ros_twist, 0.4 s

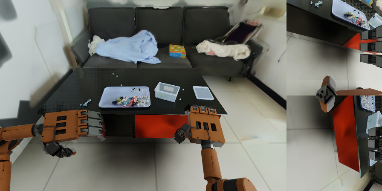R 500 -209 110, 5 18 -98, -48 86 14, 114, tips -129 -30 147, -227 -162 111, -203 -195 109, -176 -221 96. L 463 295 96, 21 24 -95, 87 -49 7, 101, tips -132 45 139, -194 160 120, -169 189 118, -140 213 107. Base. Camera 86 0 668, 79 -1 -61, -1 -100 0

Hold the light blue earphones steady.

right_twist: {linear: {x: 0.053, y: 0.286, z: 0.121}, angular: {x: 0.00, y: 0.92, z: 0.22}}
right_gripper: {position: 0.114}
right_thumb: {thumb_x: 0.000, thumb_y: 0.000, thumb_z: 0.000}
right_index: {index_x: 0.000, index_y: 0.000, index_z: 0.000}
right_middle: {middle_x: 0.000, middle_y: 0.000, middle_z: 0.000}
right_ring: {ring_x: 0.000, ring_y: 0.000, ring_z: 0.000}
left_twist: {linear: {x: 0.027, y: -0.107, z: -0.001}, angular: {x: -0.40, y: 0.54, z: 0.45}}
left_gripper: {position: 0.094}
left_thumb: {thumb_x: -0.001, thumb_y: 0.004, thumb_z: -0.003}
left_index: {index_x: 0.016, index_y: -0.013, index_z: 0.007}
left_middle: {middle_x: 0.015, middle_y: -0.013, middle_z: 0.007}
left_ring: {ring_x: 0.014, ring_y: -0.013, ring_z: 0.007}
cmd_vel: {linear: {x: 0.000, y: 0.000}, angular: {z: 0.006}}
